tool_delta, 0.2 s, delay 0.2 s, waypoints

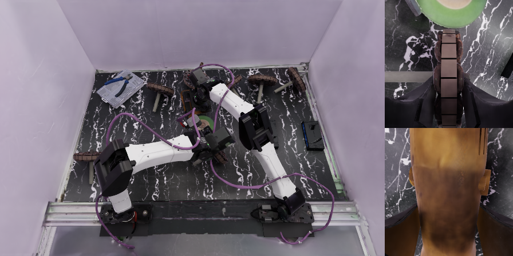R -21 919 623, -35 90 26, 91 27 31, 66. L 53 834 408, 5 76 65, 81 -42 42, 29. Camera 951, -3 86 51, 100 3 0

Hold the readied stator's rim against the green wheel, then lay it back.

R496502502500499500458 L515518501492506491471
